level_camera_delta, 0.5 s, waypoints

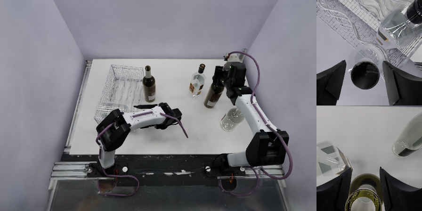R 325 734 593, -4 45 89, 100 0 4, 48. L -111 814 416, -57 58 58, -9 66 -75, 67. Camera 961, 0 87 49, 100 0 0

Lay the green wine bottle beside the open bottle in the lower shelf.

R500500500499501499499 L526479478498499494501
